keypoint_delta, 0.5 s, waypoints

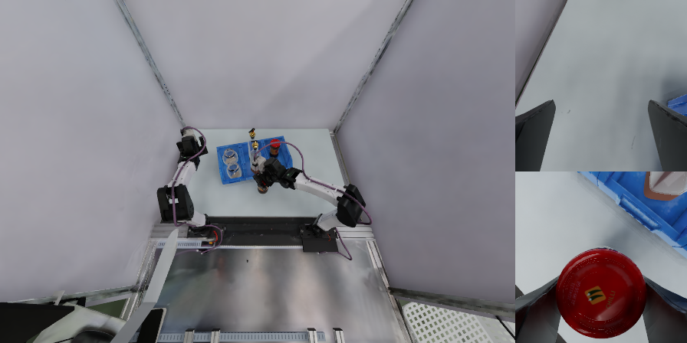R 26 821 437, -54 72 44, 63 0 78, 68. L -373 784 626, -31 46 83, 94 1 35, 87. Camera 977, 0 86 52, 100 0 0

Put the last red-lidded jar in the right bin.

R534415536517487543466485478 L500500500505500502496500499
